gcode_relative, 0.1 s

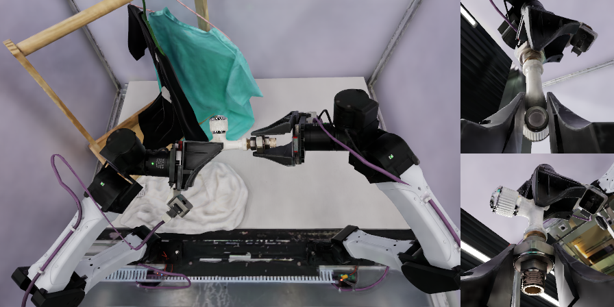R 138 -29 482, 16 96 -24, -64 -8 -76, 40. L 128 57 471, -9 -100 3, 50 -7 -86, 22. Camera -164 7 970, 49 4 -87, 1 -100 -4

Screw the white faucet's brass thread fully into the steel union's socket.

T1 G91 G1 X0.0 Y0.0 Z0.0 A0.0 B0.0 C0.0 S28.4
T2 G91 G1 X-0.2 Y0.5 Z0.3 A0.0 B0.0 C0.0 S10.4
